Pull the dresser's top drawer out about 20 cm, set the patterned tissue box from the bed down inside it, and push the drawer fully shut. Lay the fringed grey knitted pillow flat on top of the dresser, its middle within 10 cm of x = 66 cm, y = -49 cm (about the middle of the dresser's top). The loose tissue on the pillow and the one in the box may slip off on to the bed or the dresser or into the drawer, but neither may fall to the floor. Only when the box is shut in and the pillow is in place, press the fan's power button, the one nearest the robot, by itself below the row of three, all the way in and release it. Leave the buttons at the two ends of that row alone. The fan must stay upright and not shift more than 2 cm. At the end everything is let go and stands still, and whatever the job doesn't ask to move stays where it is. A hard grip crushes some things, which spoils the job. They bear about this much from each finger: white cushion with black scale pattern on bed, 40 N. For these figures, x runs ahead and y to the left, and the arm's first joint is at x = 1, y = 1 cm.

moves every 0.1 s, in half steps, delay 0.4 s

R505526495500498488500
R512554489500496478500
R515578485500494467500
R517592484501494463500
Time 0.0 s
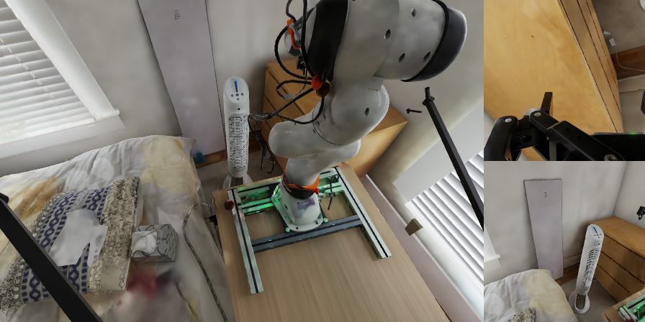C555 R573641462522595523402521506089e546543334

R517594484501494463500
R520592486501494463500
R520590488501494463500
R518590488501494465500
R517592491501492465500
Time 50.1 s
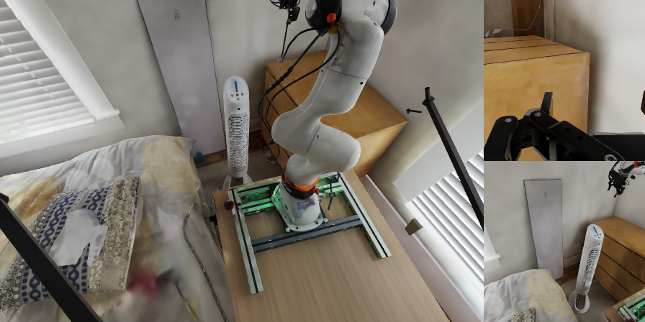C555 R545619545488591539467459585089e561558400

hold
hold
hold
R493502497e498498498
R475508495498496502500e494498501
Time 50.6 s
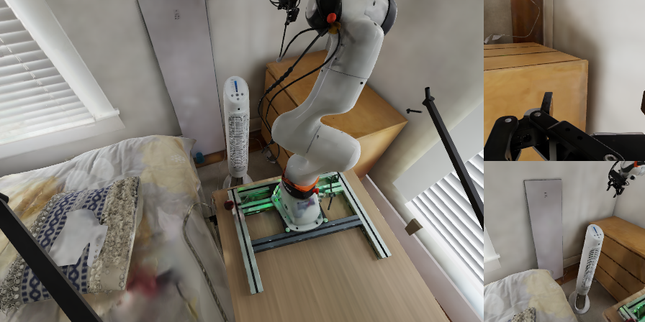C555 R544620545484591539465458584089e561559400

R443518489497488505500e486500503
R407530484495480507500e479500506
R369542475494472509500e469500508
R338552464492466512500e461502510
R315560451492460514500e453500511
R296566434493456516500e447500510
R280570417493450518500e440500508
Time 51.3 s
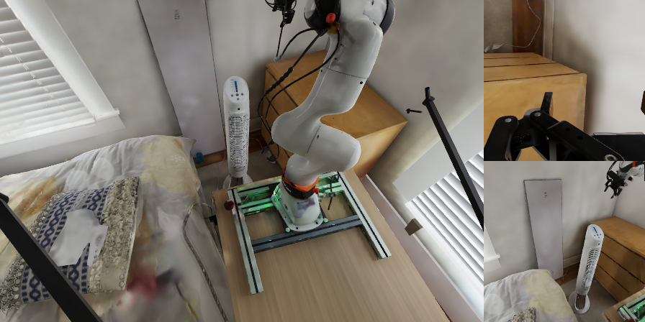C555 R535622543477591536461458582089e560559401

R267572401494448520500e434500507
R259574382494446522500e427502504
R255576363494446524500e423502501
R257578342495446527500e420502495
R264578324497446527500e416500490
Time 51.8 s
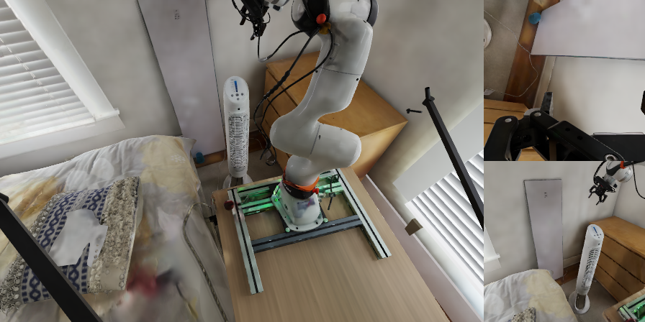C555 R494633531457588519443457570089e551559403

R277578307498450529500e413500482
R290578292499452529500e412500477
R306578279499456529500e410500469
R326578269501458528500e411500462
R348580263503462526500e414500456
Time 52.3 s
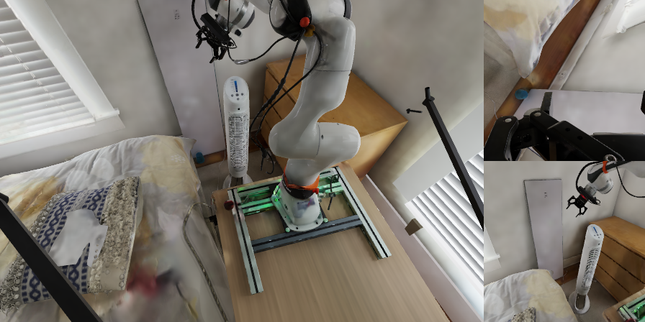C555 R442646498436577491430447548089e537560403

R369582259503468524500e417498449
R392582258505472524500e419498442
R416584260506476521500e424498435
R440586265509478517500e429498430
R461586271513482514500e435496427
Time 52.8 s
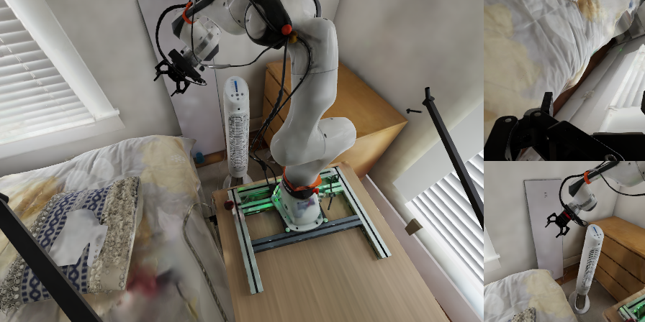C555 R402658450427558464432432527089e520561398

R482586281514486511500e442496422
R500588294516488509500e448496421
R519588307520490506500e456496419
R533588324521490504500e462496420
R546586340523492502500e468496421
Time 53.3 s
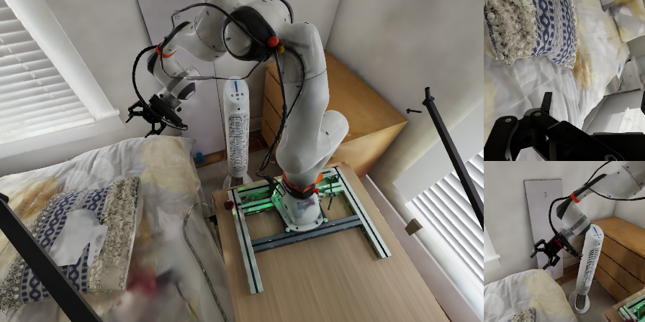C555 R382670400425544450443419516089e505562387

R555584357524492499500e474496421
R562580372526494497500e481496424
R568576389527494495500e486494427
R571570405527496495500e491494433
R572564421525496493500e494494438
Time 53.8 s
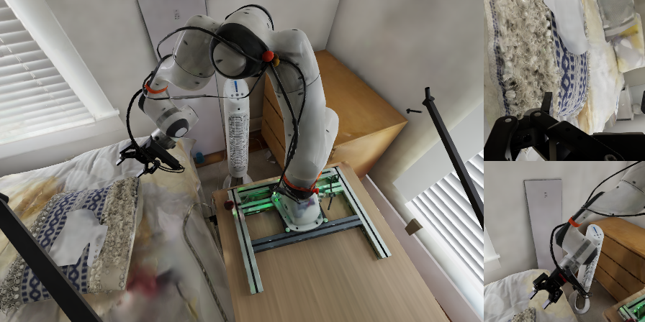C555 R382683359425540447450413505089e496562373

R569558438523496493500e497494445
R566552454521496494500e501494453
R559546468521498492500e503494461
R549538482517498493500e504494469
R540530494515500491500e504496479
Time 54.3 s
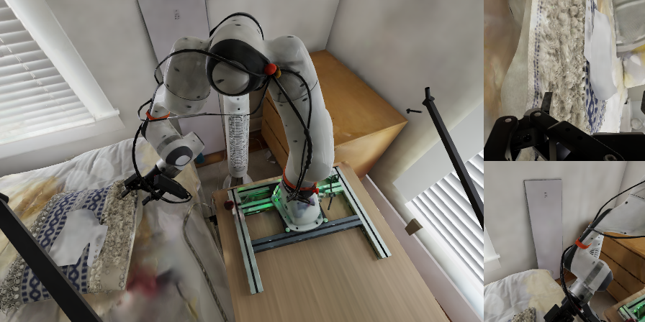C555 R391694335426544449453412492089e492562361

R532524506511500492500e505496485
R527520511508500490500
R525518513508502490500
R523516512506502491500
R525516511506500491500
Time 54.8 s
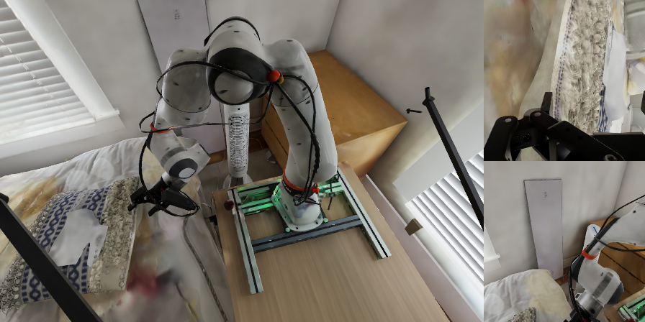C555 R397698327427547451454412485089e492562355

R525516511506500491500
R520512508505500493500
R515506503503500495500
R509500502
R504496501
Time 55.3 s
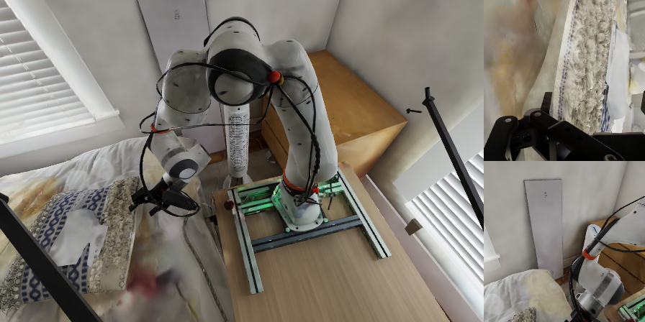C555 R398700328427549452453413484089e492562354

R500494502
R500494500
R500496500
hold
hold
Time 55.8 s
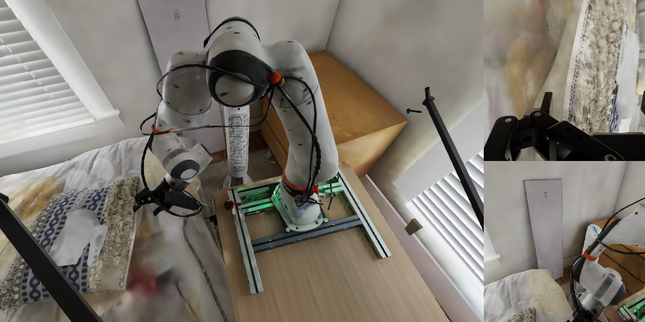C555 R400701328428552453451415482089e492562354

hold
hold
R486520489498500502500
R473538479497498505500
R459556469493498507500
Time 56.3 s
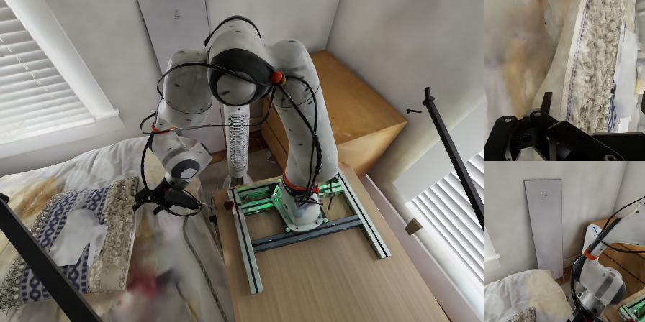C555 R400701329428551453451415482089e492562354

R446572462492498512500
R435580460494500511500
R434580464498500509500
R441566471500500508500
R444552472500500508500
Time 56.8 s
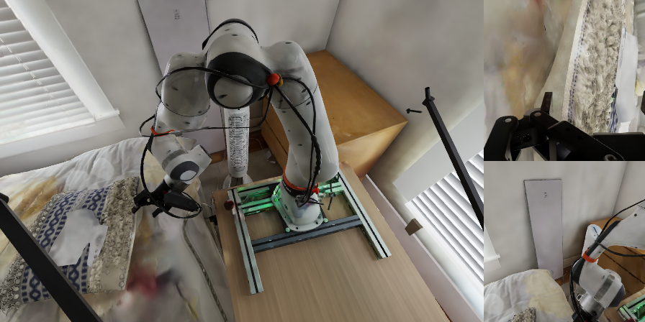C555 R399703326428550452452414483089e490564353

R448540475500500508500
R453534479501500506500
R457530480501500506500
R464528485
R469528488
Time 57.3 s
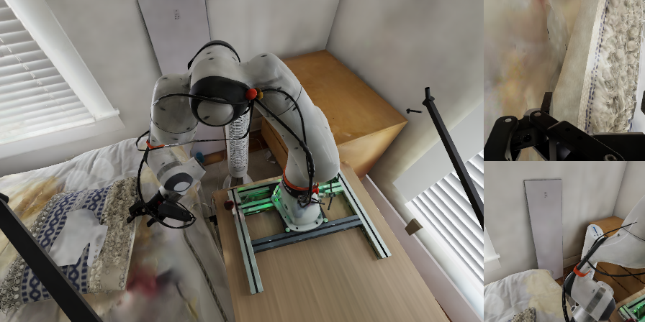C555 R391712321427547450453413485089e481573351

R471528489
R471530489
R471530487
R473530489
R478526492
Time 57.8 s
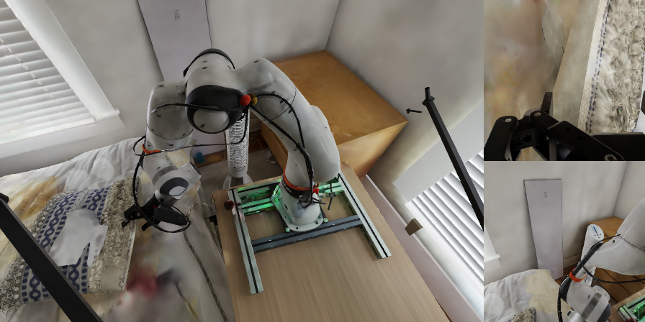C555 R387714318427546450455412486089e479577350

R483524495
R485522497502502502460
R487520496502502502460
R487520496502502502460
R489518498502500502460
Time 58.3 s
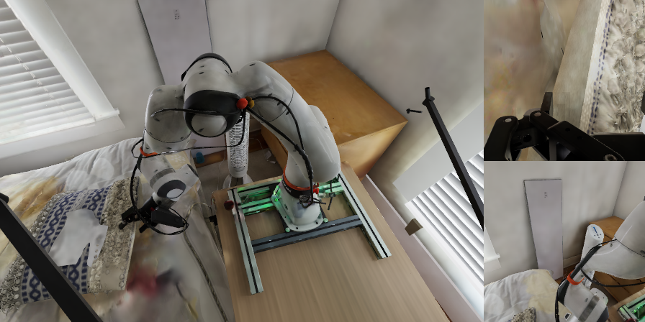C555 R384715316427545449455412486089e477579349

R492514500502500502460
R494508501502500502460
R496502503500500502460
R498498502500500500460
R501494504500500500469
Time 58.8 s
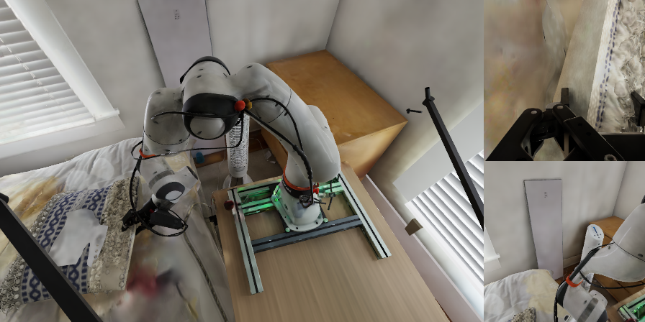C555 R383717316426546450455412485054e476581349

R501494504500500500473
R501494504500500500474
R500494502500500500474
R500494502
R500494502
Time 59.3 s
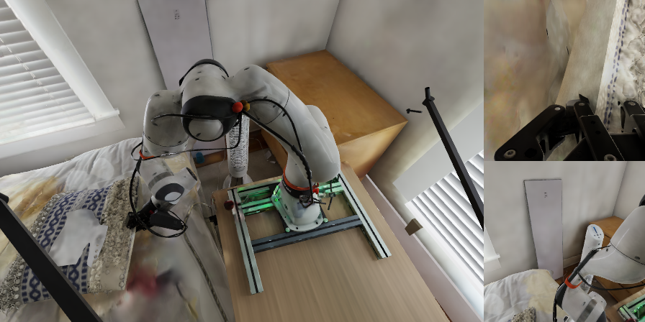C555 R383719316426546451455412485026e476582349

R500494502
R500494502
R500494502
R500494502
R500494502
R500494502
R500494502
R500494502
R500494500
R502494500
R502496498
R501496496
R501496496
R501496496
R501496496
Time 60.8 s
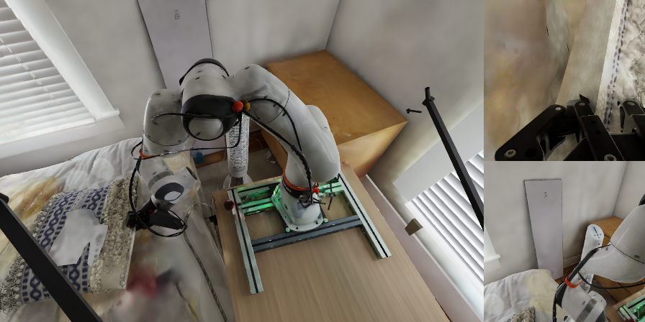C555 R382719316426546451455412485026e476581350

R497474496500498490490
R493452495502498479490
R489430494504500471490
R484418491504500467490
R484398489505500462490
R484386491504500460490
R486384491505502462490
R486408492501504473490
R490414492499504476490
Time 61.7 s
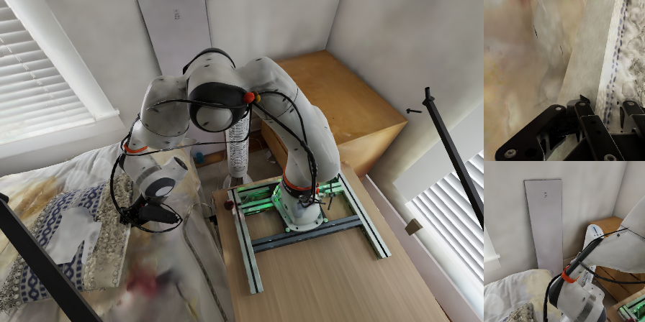C555 R382709317434558451443420483025e481574349

R495434493498502480490
R499418496498502478490
R503430493497504482490
R509406492497504476490
R523388502497502466490
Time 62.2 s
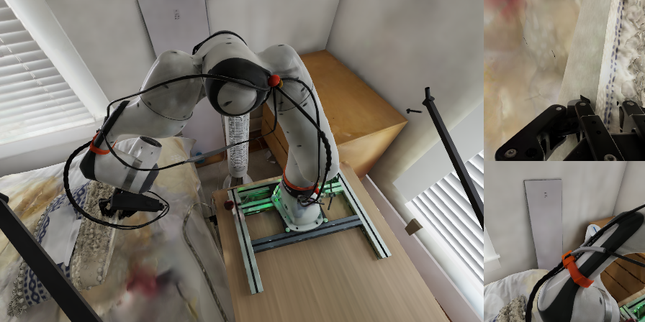C555 R380691317449573454427435479024e490564349

R535368512498502458490
R547358523499504453490
R558356534501506451490
R556384544500506459490
R546410550502506467490
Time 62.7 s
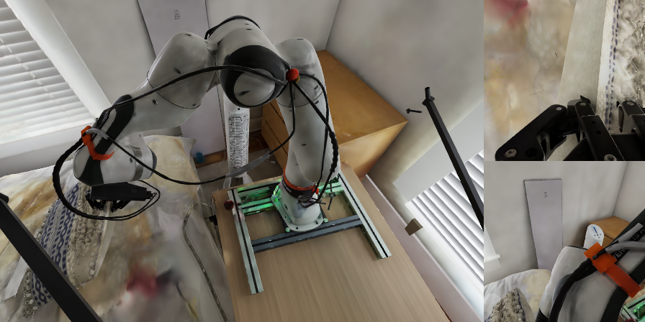C555 R380677318460581456418447477024e498558349

R535438556501504473490
R528452560500502478490
R524456560500502480490
R524456562500502478490
R527454564500502478490
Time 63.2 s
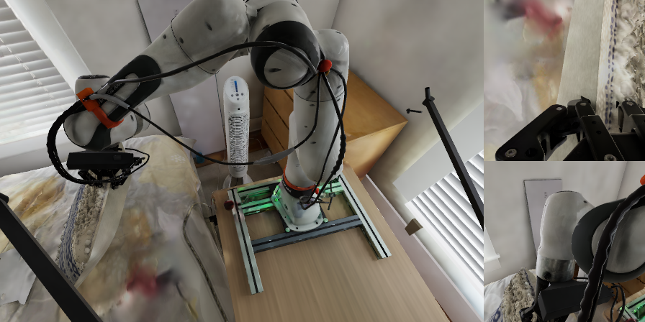C555 R392656328482589459407471477024e512549351

R529452564500504478490
R521442565498504480490
R511430567499506482490
R486406566498506488490
R464384564498508492490
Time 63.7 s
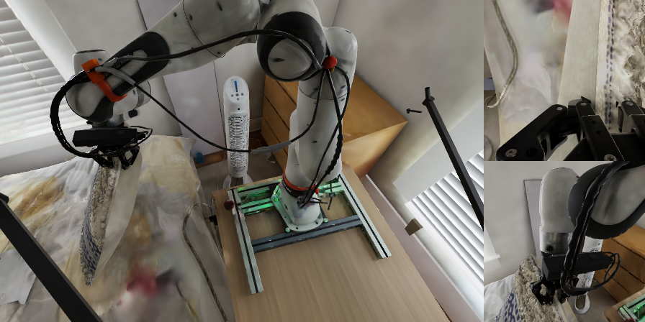C555 R400650341494592461404483477023e516547354

R447368561497508496490
R439364561498508498490
R436366559500508498490
R433374562500508498490
R429380563499506496490
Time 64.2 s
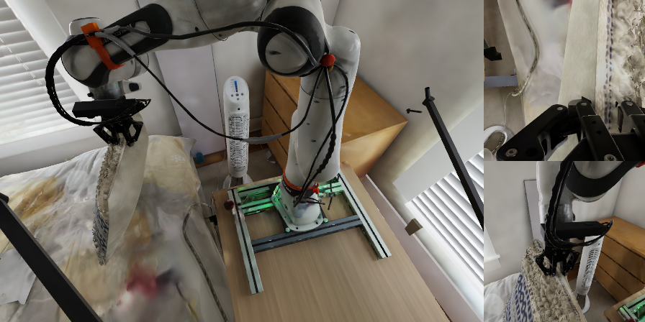C555 R404637355500592461402491480023e517547357

R427384563499506496490
R435420543499504496490
R445454519
R453482499
R461494487
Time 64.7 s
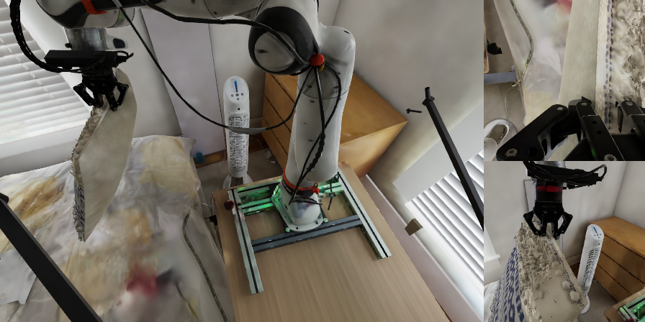C555 R398613368497592460402490486023e515548359

R466496484
R469492486
R471488487
R472482491
R477476496
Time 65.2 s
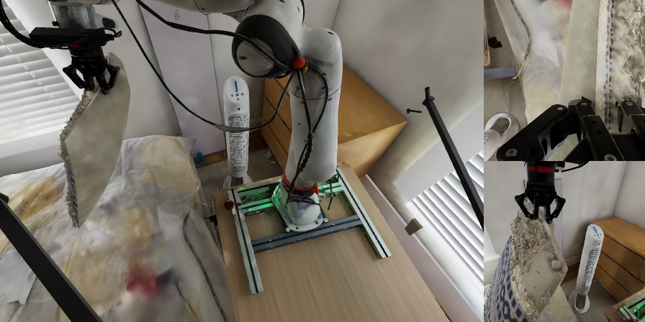C555 R394606374497592462401492487023e509551361

R486476501
R494480503
R500490502
hold
R504504499
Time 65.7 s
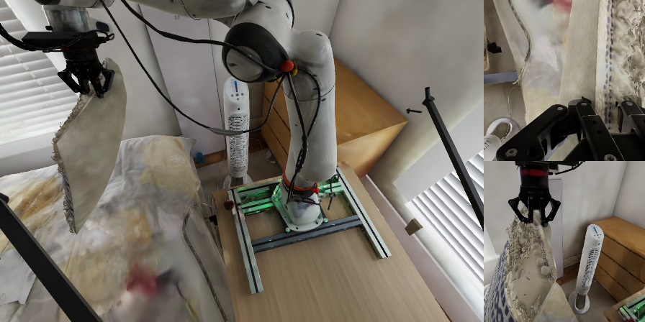C555 R391607372499592460401493487023e504553362

R504504497
R504504497
R504504499
R504504499
R504504499
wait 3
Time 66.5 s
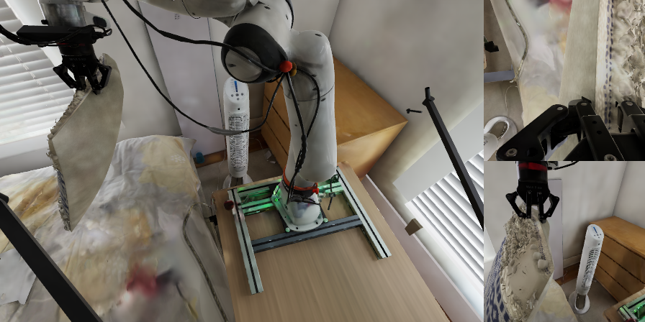C555 R390605372498592460401492487023e504554362

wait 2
R502496510e504498501
R505498534500506502490e506498509
R512498573500514502490e510498518
R522500620500522502490e514496532
R535500670499530504490e521496545
R554500712499538506490e529496553
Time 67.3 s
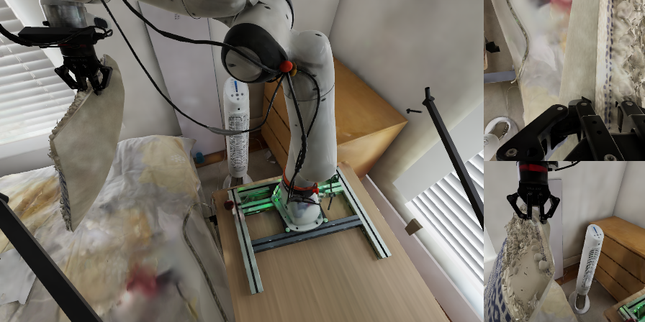C555 R391605373498592460401492487023e504554362

R576500740499544506490e538494560
R602500759500548508490e547492562
R631500772500550508490e555492563
R598500687502534508490e543494543
R620498686502538508490e548492539
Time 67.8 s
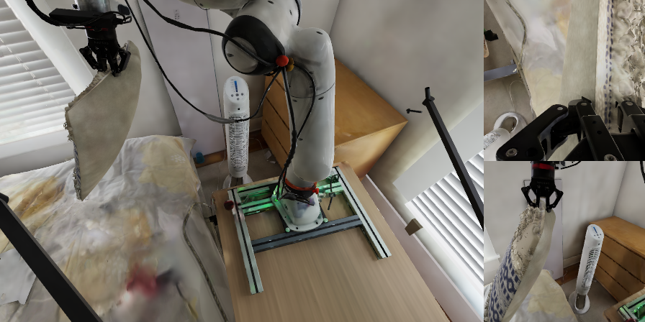C555 R397605399491592461400492505023e507553368

R648498695502544508490e556492538
R699498726502552510490e570492543
R660498672502540508490e555492532
R695498676504544509490e565492530
R722498666505548507490e572492525
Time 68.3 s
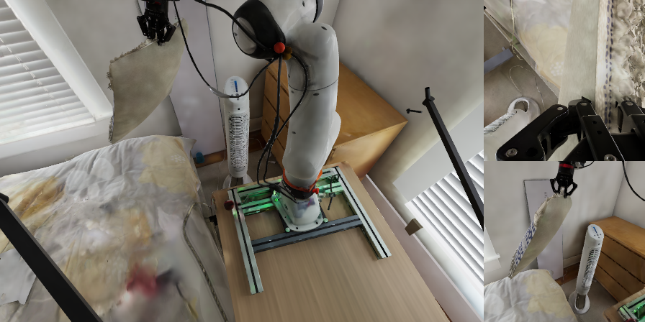C555 R420605446477592468407489536023e516552379

R664498617505534507490e554492514
R707496622505540507490e564492514
R745496617505546507490e571492510
R684496584505534507490e554494506
R724496582507540507490e564492502
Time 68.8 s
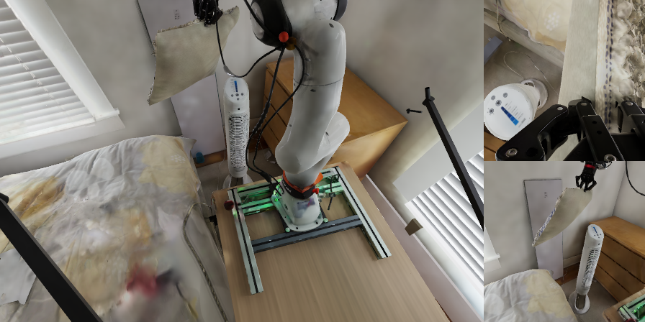C555 R460605483465591479424486564023e527551386

R750496569509544506490e566492495
R788496558509552504490e573492490
R715496535509536504490e555494489
R718494518509536504490e554494485
R711494504509536504490e551494482
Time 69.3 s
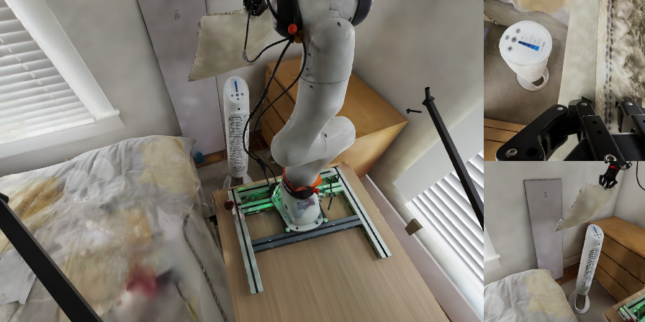C555 R504605503459591493447483583023e539550389

R725494493509540502490e553494479
R731494481509538502490e553494477
R708494471508534500490e546494477
R667496469508528500490e537496479
R616496477508520500490e525496481
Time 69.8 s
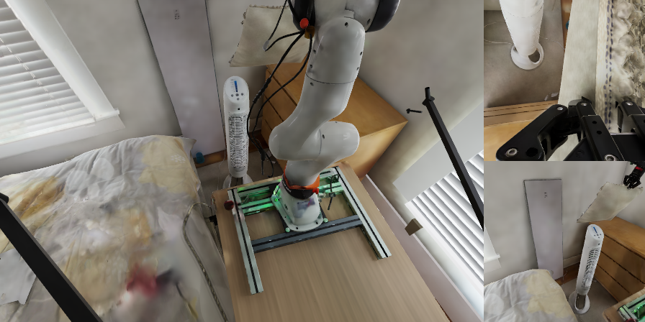C555 R553604509459591508475480595023e551549387

R565496487508510500490e513496485
R522496500506502501490e506498491
R499496506506498501490
R492496510506496501490
R494498509506496501490
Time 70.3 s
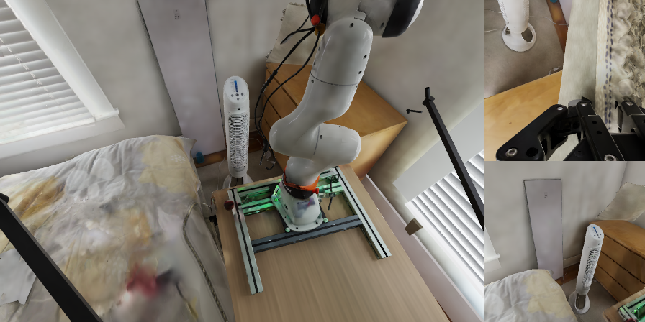C555 R591604502462590520498478597023e559549384

R500496508506498499490
R504496507506498499490
R503496506
hold
hold
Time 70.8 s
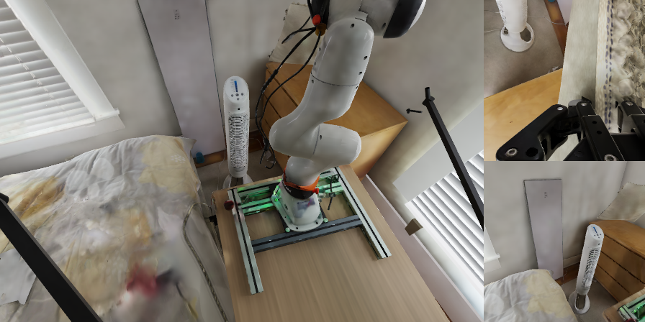C555 R592604501462590521499477597023e559548383

hold
hold
hold
hold
R507526507504500499490
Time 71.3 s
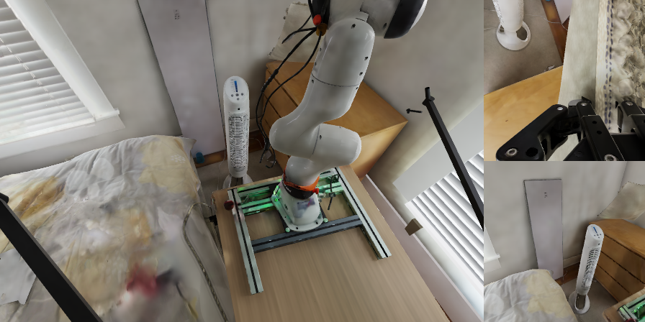C555 R593603502462590523498475597023e560548383

R514552511510500500490
R519576515514500499490
R521588512516500499490
R520590510516500499490
R518586511516500499490
R518582511516498499490
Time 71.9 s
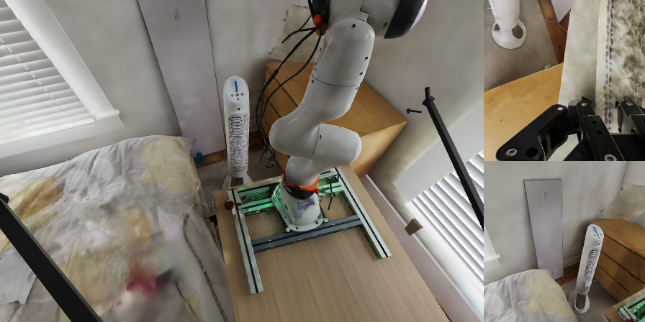C555 R594607504462589526498471596023e560548383

R517580513516498499490
R518582517516498499490
R518584521518498499490
R521586522518498499490
R521588524518496499490
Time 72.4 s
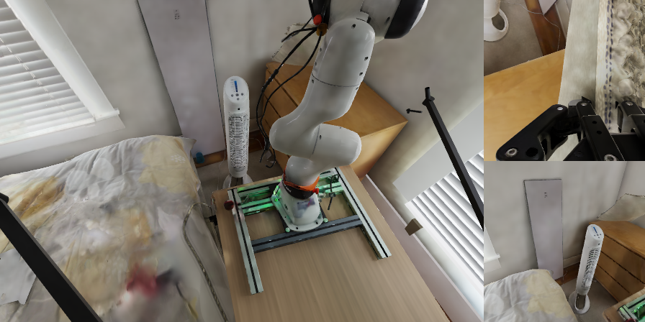C555 R599624506463586535498461592023e560548383

R518588519518496499490
R515586515520496498490
R508584500520496498490
R502580487520496498490
R495576474520496498490
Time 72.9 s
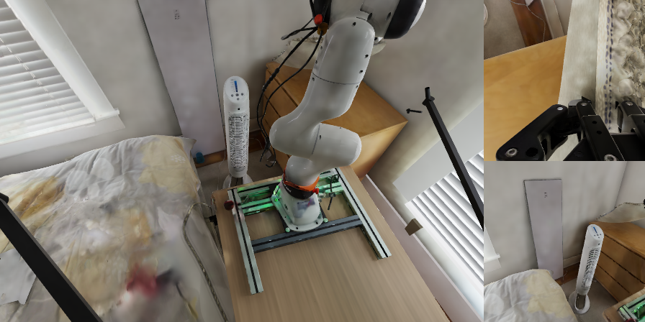C555 R603640509464582545499451587023e561550386

R491574467520496498490
R489572465522494498490
R487570466522494498490
R488570470524494497490
R489574474524494497490
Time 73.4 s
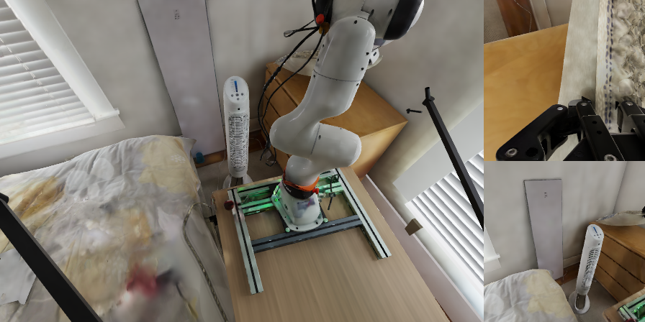C555 R605657507465576555499441581023e564552389

R489580476524494495490
R489586476524494495490
R487588476524494497490
R485588476524492497490
R484582479526490499490
